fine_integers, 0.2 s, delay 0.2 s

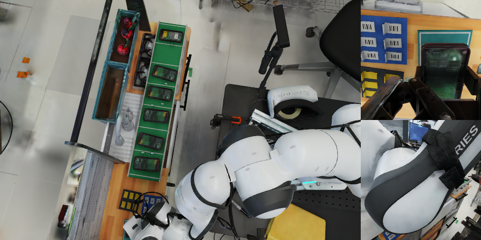R 572 377 63, 17 1 -99, -14 99 -1, 59. Camera 455 201 1291, 5 -24 -97, -98 -19 0
57191,37737,6285,-2081,29626,44,5890

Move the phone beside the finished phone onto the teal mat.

58081,38659,2415,-2041,29631,105,1861
